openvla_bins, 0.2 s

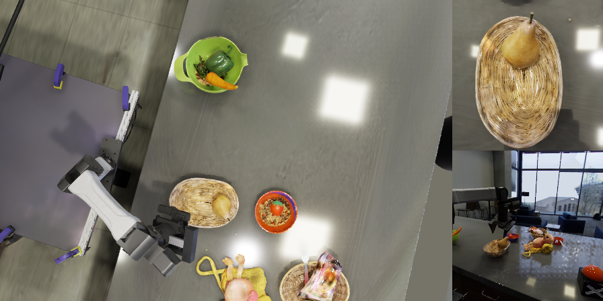R -164 206 1246, 42 -12 90, -13 97 19, 74. Camera 1439, 0 -10 -100

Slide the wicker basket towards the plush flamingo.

128 128 128 128 128 128 255
